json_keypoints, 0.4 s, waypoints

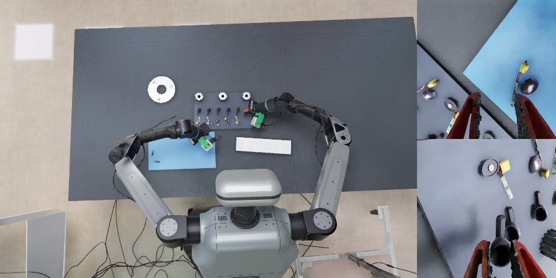R 491 -91 46, 1 60 -80, 21 78 59, 13. L 379 122 52, 0 -36 -93, -58 76 -29, 24. Camera 170 116 1482, 13 -1 -99, -4 -100 0
{"right": {"points": [489.7, -163.0, 141.9, 487.5, -103.9, 36.2, 494.6, -77.8, 55.9]}, "left": {"points": [378.9, 164.6, 164.4, 366.3, 138.6, 45.9, 392.0, 105.1, 58.7]}}

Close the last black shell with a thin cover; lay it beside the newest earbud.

{"right": {"points": [495.9, -158.9, 143.5, 495.7, -99.9, 38.5, 498.5, -83.5, 49.6]}, "left": {"points": [376.9, 152.9, 166.3, 365.7, 139.4, 45.5, 388.2, 102.2, 55.9]}}
